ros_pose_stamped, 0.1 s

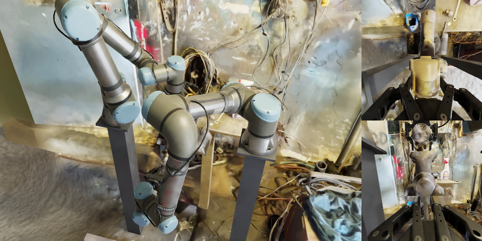R -80 69 16, 100 -4 0, -4 -100 0, 29. L 57 71 203, 0 3 -100, -2 -100 -3, 78. Camera -1098 -297 1243, 73 21 -66, 28 -96 0
right_pose: {position: {x: -0.0796, y: 0.0690, z: 0.0156}, orientation: {x: 0.706, y: -0.016, z: 0.708, w: 0.013}}
right_gripper: {position: 0.0287}
left_pose: {position: {x: 0.0566, y: 0.0714, z: 0.2029}, orientation: {x: -1.000, y: 0.008, z: -0.001, w: 0.014}}
left_gripper: {position: 0.0776}

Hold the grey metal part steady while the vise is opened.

right_pose: {position: {x: -0.0793, y: 0.0692, z: 0.0164}, orientation: {x: 0.707, y: -0.017, z: 0.707, w: 0.014}}
right_gripper: {position: 0.0199}
left_pose: {position: {x: 0.0571, y: 0.0715, z: 0.2051}, orientation: {x: -1.000, y: 0.008, z: -0.001, w: 0.014}}
left_gripper: {position: 0.0376}
